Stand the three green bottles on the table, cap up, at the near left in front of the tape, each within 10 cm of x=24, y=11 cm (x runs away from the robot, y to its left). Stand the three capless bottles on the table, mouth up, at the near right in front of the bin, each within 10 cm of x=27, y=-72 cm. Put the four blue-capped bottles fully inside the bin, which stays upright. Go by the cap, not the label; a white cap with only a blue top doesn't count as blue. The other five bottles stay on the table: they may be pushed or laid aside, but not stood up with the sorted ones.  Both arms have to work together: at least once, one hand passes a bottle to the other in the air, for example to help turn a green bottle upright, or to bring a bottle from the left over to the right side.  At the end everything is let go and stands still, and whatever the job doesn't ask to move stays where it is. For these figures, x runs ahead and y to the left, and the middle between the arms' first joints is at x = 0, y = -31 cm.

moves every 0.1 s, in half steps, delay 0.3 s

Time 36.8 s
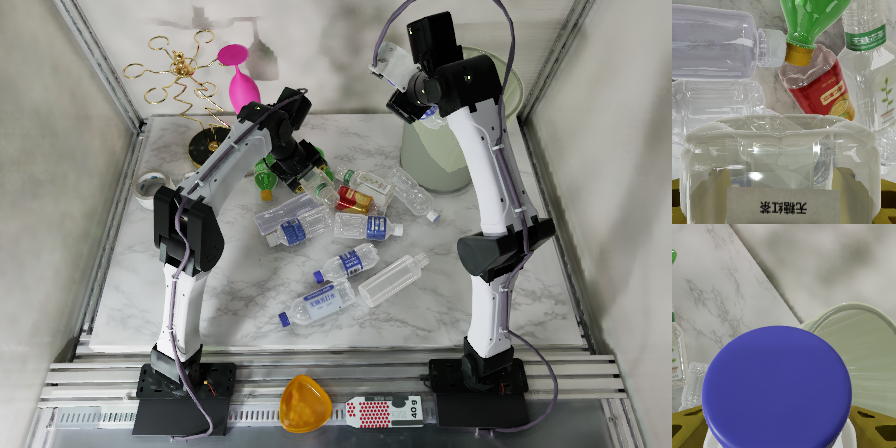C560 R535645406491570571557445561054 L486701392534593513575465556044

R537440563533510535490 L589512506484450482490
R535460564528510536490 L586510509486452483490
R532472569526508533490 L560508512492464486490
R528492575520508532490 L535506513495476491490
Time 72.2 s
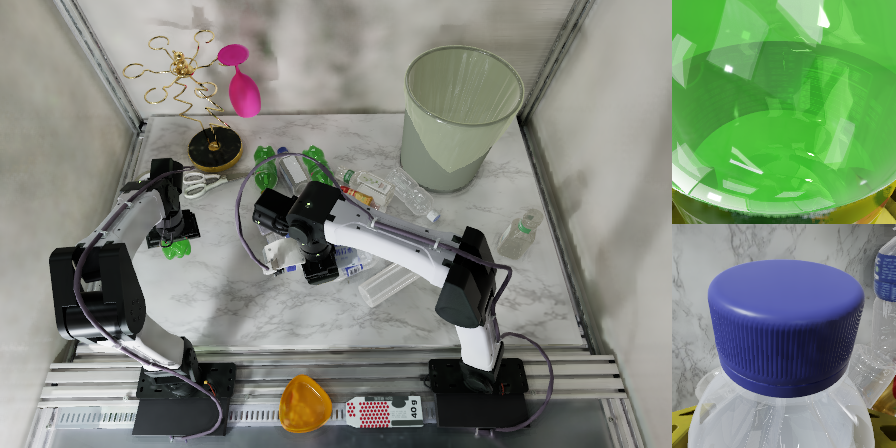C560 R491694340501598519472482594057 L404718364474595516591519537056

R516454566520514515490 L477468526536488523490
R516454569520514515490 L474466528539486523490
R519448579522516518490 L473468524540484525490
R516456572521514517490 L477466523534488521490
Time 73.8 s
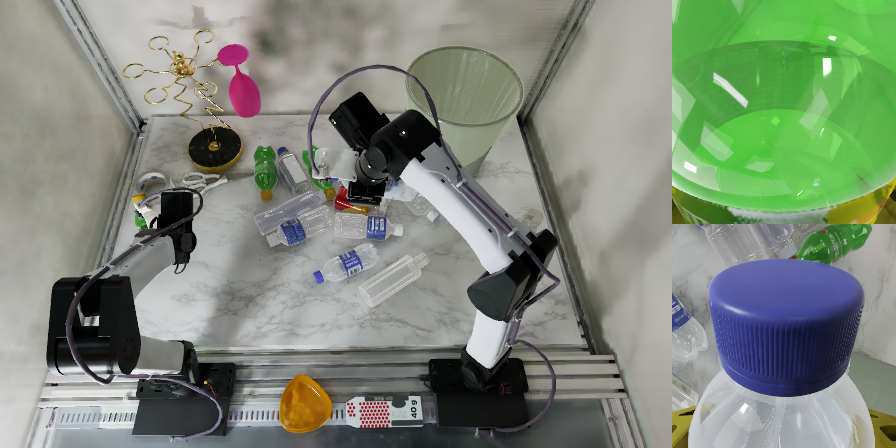C560 R512667370487589543509458590057 L393718364441570540572525564056

R505432578530508525490 L479448519543484522490
R505432578530508525490 L478448517543482522490
R515424587534510527490 L476452511544480524490
R506436579530508522490 L480456510539482520490
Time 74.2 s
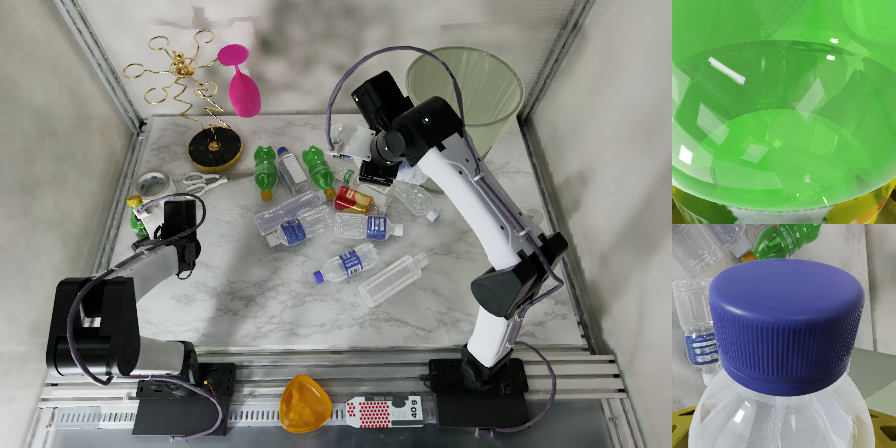C560 R518660378485585551518451586057 L391718363433560543567524571056

R507438581530508522490 L482460509540480522490
R509432582533508522490 L481464508541478524490
R512438587530508522490 L481466502540478522490
R517438593532510521490 L479472499545474525490
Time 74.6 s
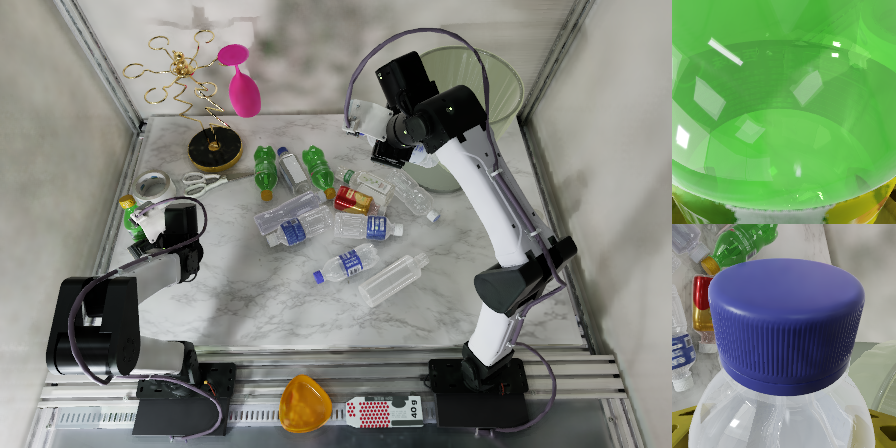C560 R524653385483579559527446580057 L388715364426549546560519577056

R517438596532508521490 L478474497552470528490
R519448605530508519490 L480492498550470525490
R522456612529510518490 L485496497550472522490
R523466617528510519490 L490492503545480515490
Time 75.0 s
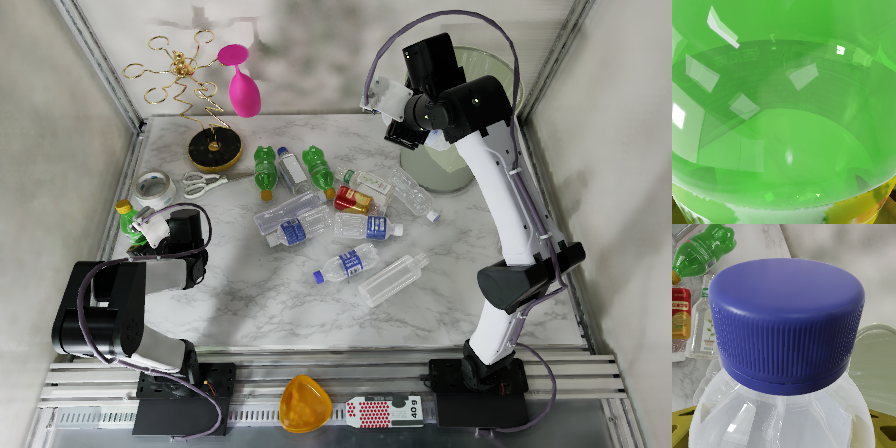C560 R531643390482572567536441572057 L385717363418536544552515584056

R527470619528510519490 L495494504537488512490
R529480622526510520490 L498490504529492508490
R532486625526510523490 L500490503523494507490
R530500626521508524490 L500488500519494505490
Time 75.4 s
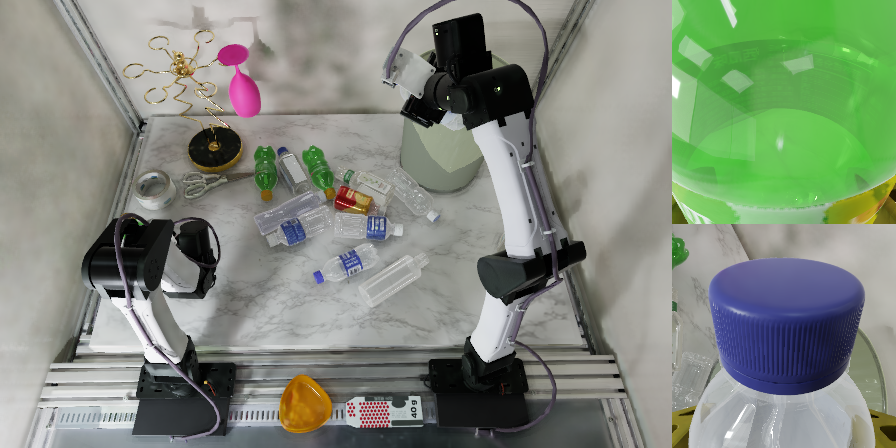C560 R539636399483564575545438564057 L383724362411525539542509590056

R529510627520508525490 L502488499515496506490
R528520626518510526490 L502490499511496504490
R528524623517510528490 L503492498508496504490
R529530622515510526490 L503492498507496505490
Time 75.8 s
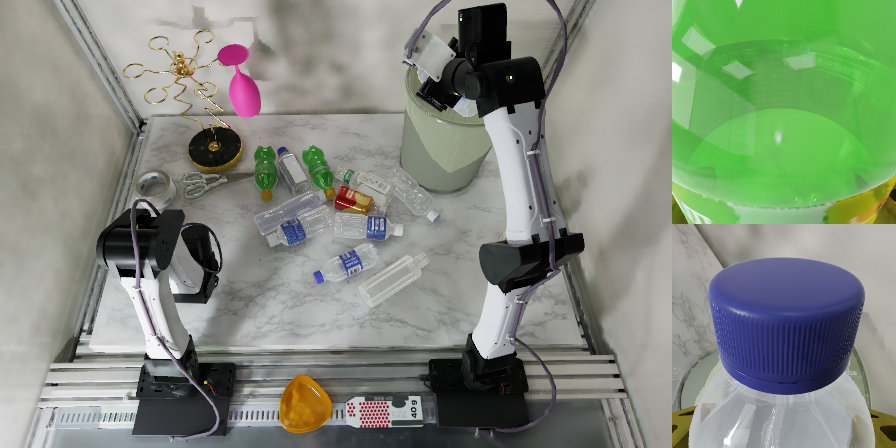C560 R546636408484560578552438558057 L382726363410521539541503591056

R532542622513510526490 L503492498505496503490
R534546621511510524490 L503490498505498503490
R534544618511508524490 L503490498504498505490
R536540614513508523490 L503490498
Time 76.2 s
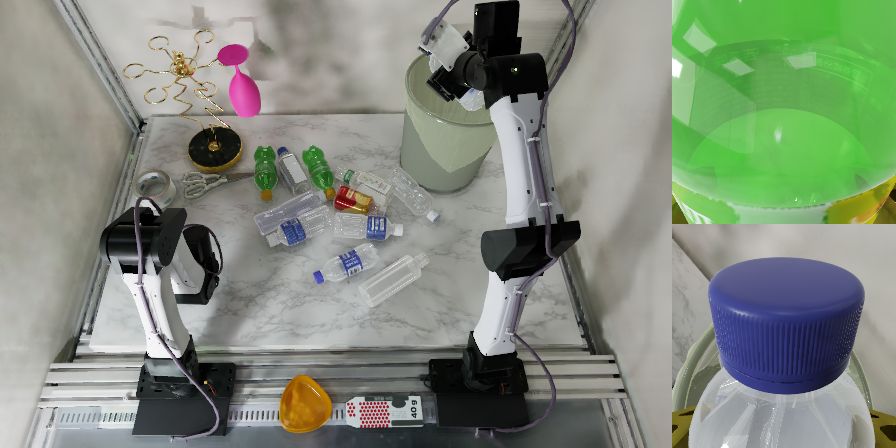C560 R555641420484558580562443554057 L382726363410519539540501592056

R536542611513508523490 L503490498
R533552607509510521490 L503492498
R530560603508510519490 L502492499
R523574594504510518490 L500496497
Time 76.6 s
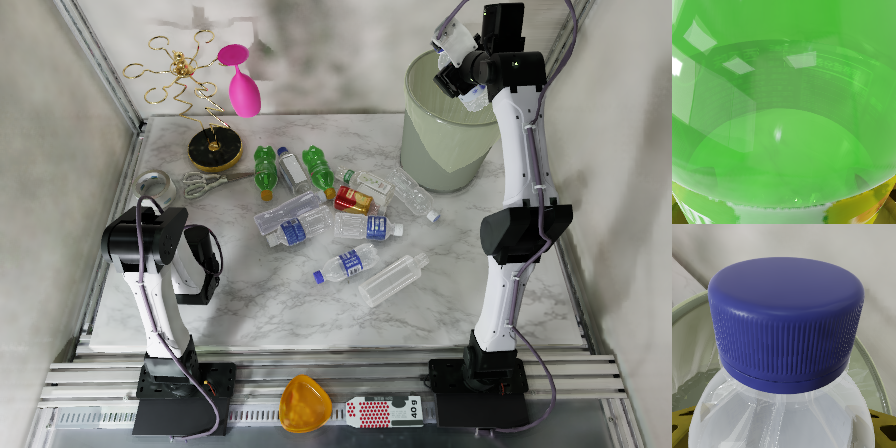C560 R562649430485560579570450551057 L382726363410519539540500592056

R518588585498510517490
R513592579497510515490
R508598575494512515490
R503604566491512512490
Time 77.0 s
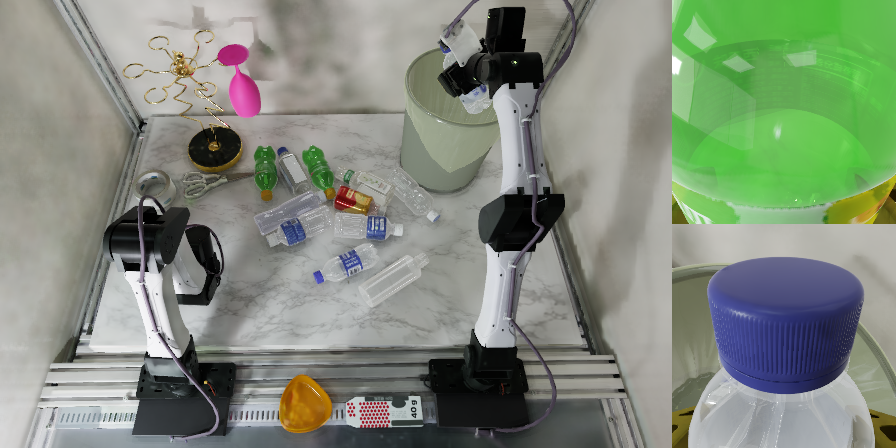C560 R566658437485562577576457549057 L383725363409517539539500592056

R504608560490512510490
R502612552486512508490
R500622546483512508490
R500632538479512506490
